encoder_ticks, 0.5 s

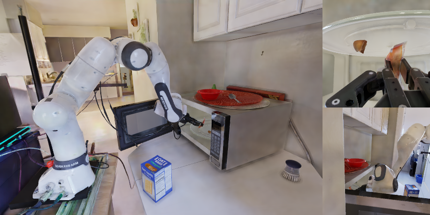R joints 8 41 23 -108 -140 140 144, 685 323 134, 88 8 -46, -9 100 0, 20. Camera 287 -615 537, 14 95 -27, 99 -15 -4
2133,2513,2308,823,450,3641,3687,20

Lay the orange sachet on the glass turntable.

2126,2560,2305,875,444,3686,3659,0
